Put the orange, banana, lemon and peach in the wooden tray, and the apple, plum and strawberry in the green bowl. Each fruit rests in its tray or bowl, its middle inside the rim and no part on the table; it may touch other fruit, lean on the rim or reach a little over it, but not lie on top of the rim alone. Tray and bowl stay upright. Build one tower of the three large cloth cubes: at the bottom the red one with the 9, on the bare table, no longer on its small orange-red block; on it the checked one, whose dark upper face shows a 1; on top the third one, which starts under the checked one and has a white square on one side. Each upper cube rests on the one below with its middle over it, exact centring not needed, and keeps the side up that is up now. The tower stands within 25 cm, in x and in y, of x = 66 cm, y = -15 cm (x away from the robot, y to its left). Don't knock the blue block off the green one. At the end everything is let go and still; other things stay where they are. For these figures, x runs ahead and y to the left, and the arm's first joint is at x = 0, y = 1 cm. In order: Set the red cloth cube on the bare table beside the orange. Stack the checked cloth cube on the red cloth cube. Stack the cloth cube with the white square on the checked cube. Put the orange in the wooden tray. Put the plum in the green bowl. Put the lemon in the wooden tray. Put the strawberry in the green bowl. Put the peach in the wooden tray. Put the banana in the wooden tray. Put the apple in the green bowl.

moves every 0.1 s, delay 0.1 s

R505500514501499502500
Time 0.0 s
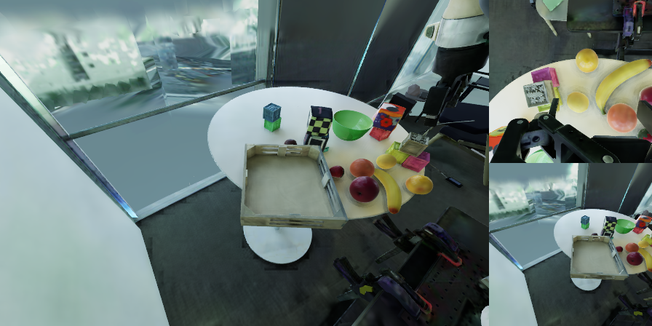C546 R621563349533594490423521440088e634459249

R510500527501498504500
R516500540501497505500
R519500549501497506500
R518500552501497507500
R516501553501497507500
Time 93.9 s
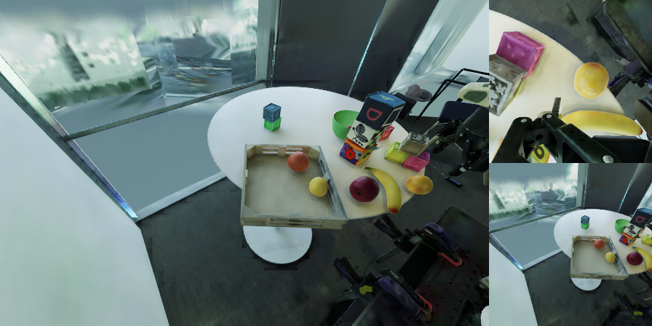C546 R640596339498600502486502401083e623459246

R500517498498500497500
R500517498498500497500
R500514498498500497500
R500511498498499497500
R500509499499499497500
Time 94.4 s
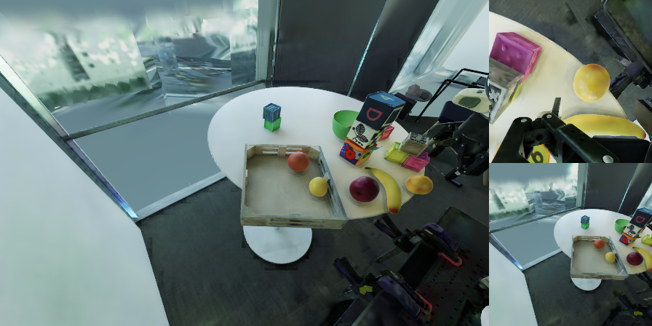C546 R640599339498600501485501401083e625459249

R500507499499499497500
R500507499499499497500
R500507498498499497500
R501507498
R502505499
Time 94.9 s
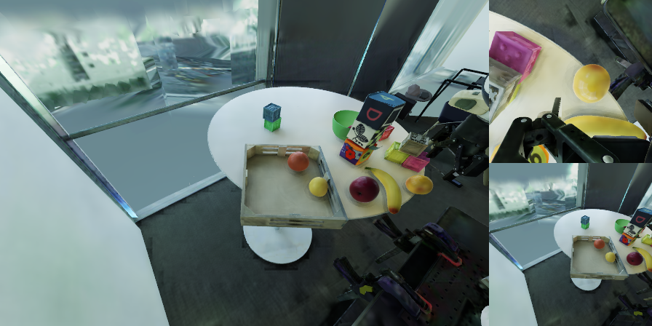C546 R639600339500600501486501401083e625459250

R502503500
hold
hold
R500498501
R499498501
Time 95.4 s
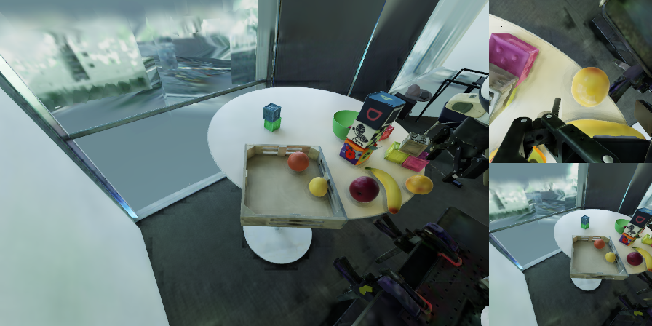C546 R640601339501600500486500401083e626459252

R499498501
R499498501
R500498501
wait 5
R501509501
R501519503
R501526504
R500531503
R499538502
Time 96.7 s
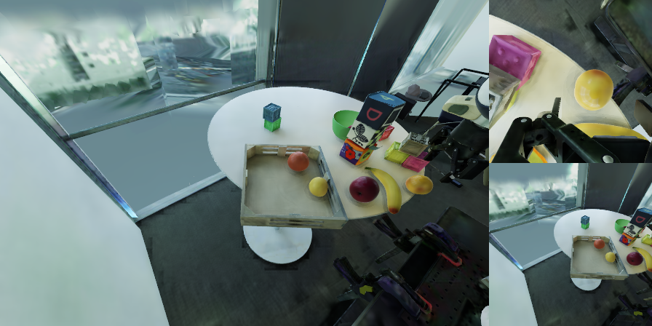C546 R641605339502600500487500401083e629460256

R498542502
R497541501
R496539500500501503500
R496530501500501503500
R498522501
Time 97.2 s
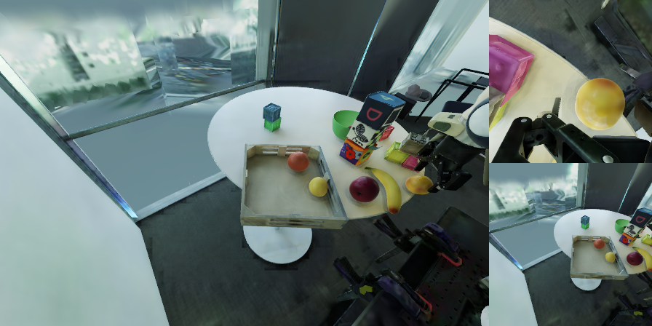C546 R641617339502600500487500401083e637462267

R499514503
R500508503
R500506503501500501460
R500505502501500501460
R500504501501500501460
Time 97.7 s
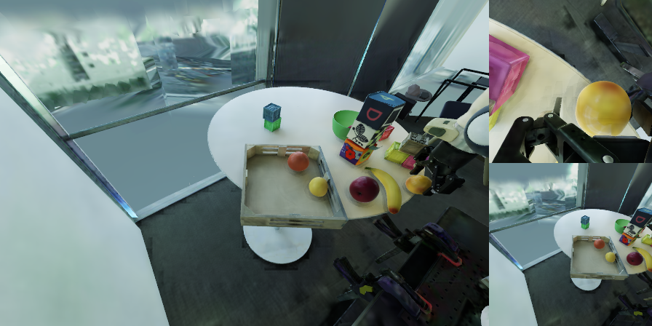C546 R640619340501600500486500401072e640463271

R500503501501500501463
R499501499500500501472
R499500498500500501476
R499495497500500501477
R499490496500500501477
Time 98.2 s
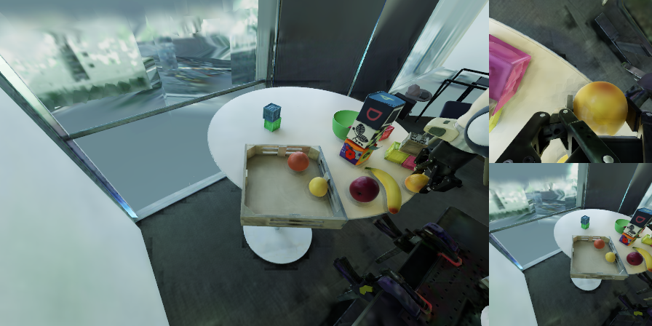C546 R641619340501600500486500401058e640463270

R499476496
R500463495
R496453493
R491447492500498498490
R477451490500498498490
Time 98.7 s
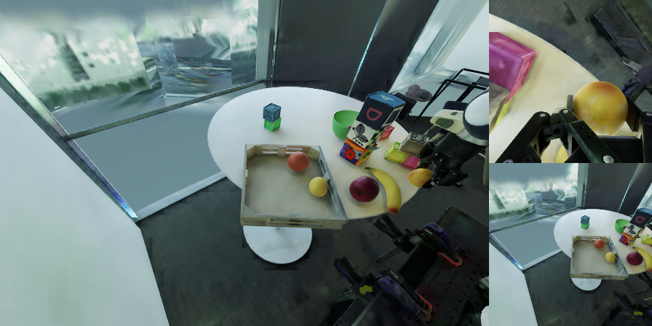C546 R640610341498600500484500401057e633461263

R465458489
R458465487
R454473486
R453479485
R453483485e485502468
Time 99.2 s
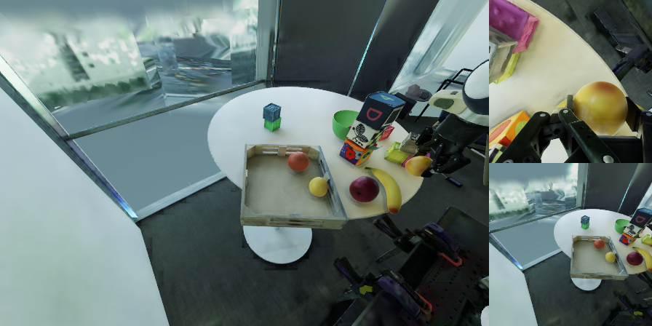C546 R625599340500600501487501401057e622460249

R452487485e489502473
R451490486
R452491487
R451492488
R449492489
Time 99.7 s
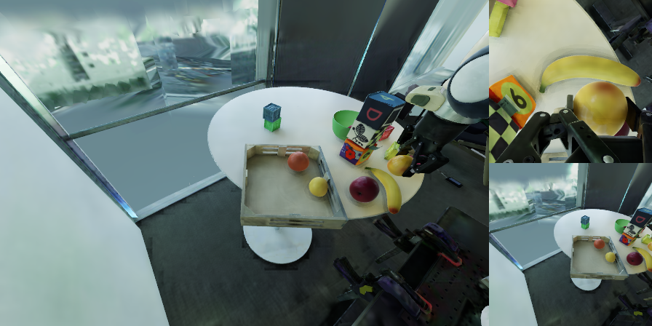C546 R608596337501600502487502401057e619460243

R449493489
R448494489
R448496489
R451498490
R462499491497501502490
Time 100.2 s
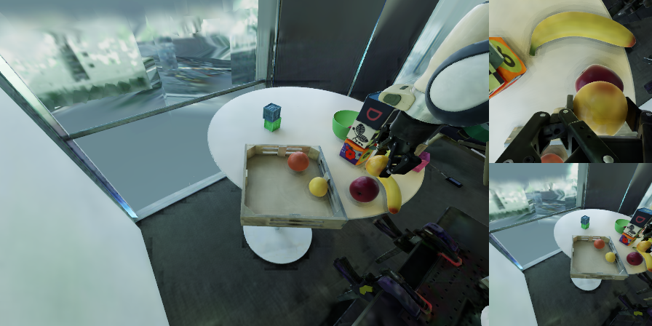C546 R590594335501600503487503401057e617460241

R467500492497501502490
R472501493497501501490
R473502493497500501490
R476502493
R480502494
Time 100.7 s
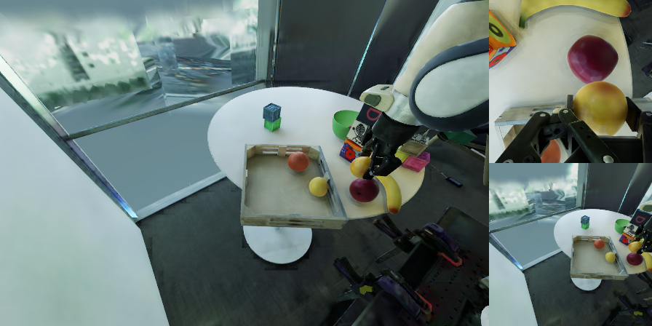C546 R580594333500600502486502401057e616460243

R484501495
R486501496
R487501496
R487501496
R488501497
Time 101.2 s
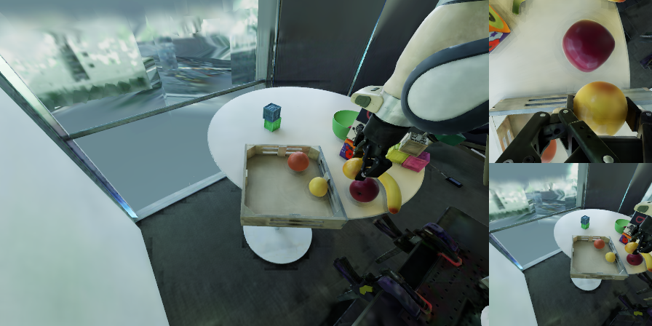C546 R575595333500600502486502401057e617460245

R491501497
R494501498
R496501498
R497500498
R498500498
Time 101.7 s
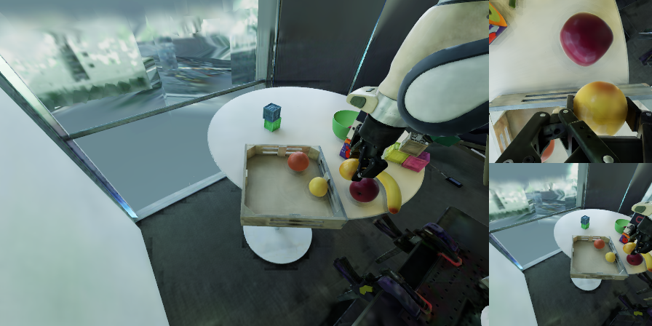C546 R573595332500600501486501401057e617460246

R498500498
R498500498
hold
hold
hold
hold
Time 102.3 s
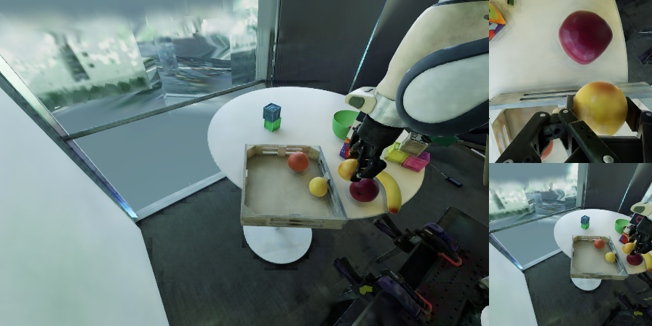C546 R573595332500600501487501401057e616460246

hold
hold
hold
R486500499
R471500497
R458500496
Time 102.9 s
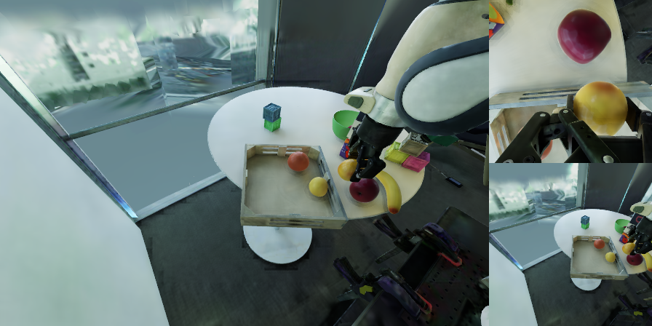C546 R570595331500600501486501401057e617461248

R452501496
R451501496
R452508497
R452515498498501502490
R451520497497501503490
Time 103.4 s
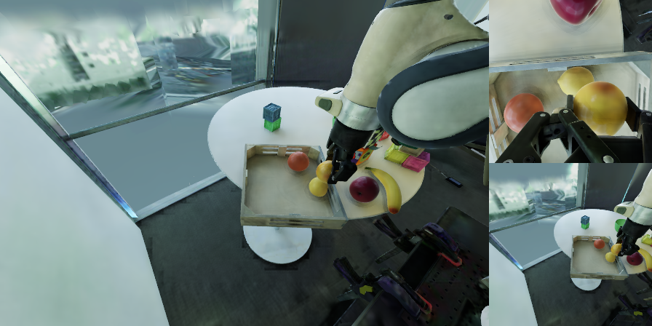C546 R554595330504600504487504401057e619462260

R455532496496501504490
R461541495495501504490
R469544495496500503490
R477546495496500503490
R482547496498499503490
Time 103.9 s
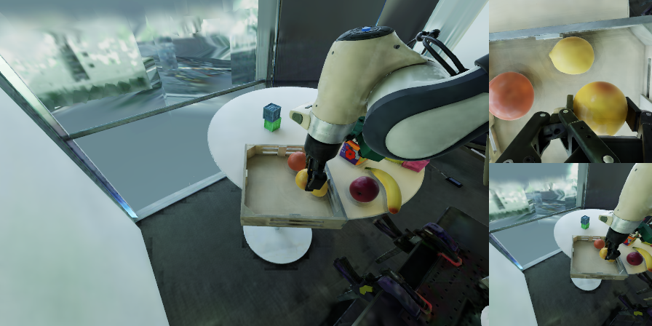C546 R543606330502600501486502401057e622468281

R487540497
R489533496
R491523496
R492515497
R493510497501499501516
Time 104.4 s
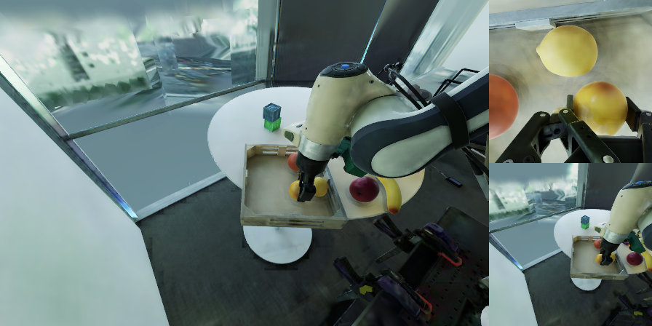C546 R542616330501600500485500401057e620474291

R493507497501499501516
R494506497501499501516
R495505496501499501510
R497498495
R498491493
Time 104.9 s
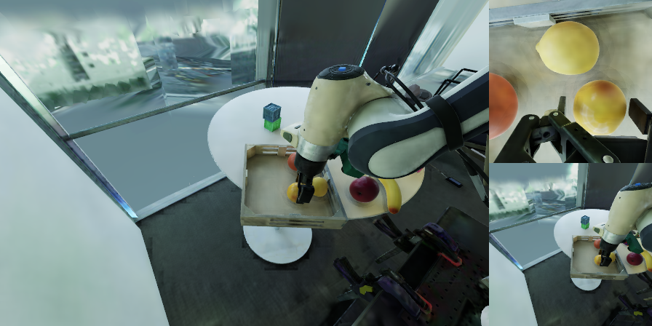C546 R541617330501600500485500401073e620475291

R499479494
R500467494
R517456497500507501500
R536450500500515499500
R553460501501520497500
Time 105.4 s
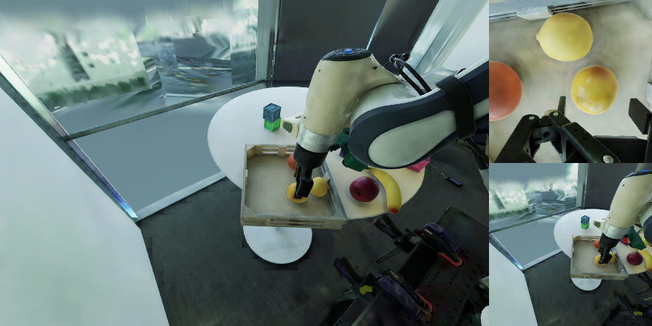C546 R539606331497600498477497403073e621471284

R562472501502522496500
R564485498502522495500
R563491498502523496500
R561494499503523496500
R560495501503523497500
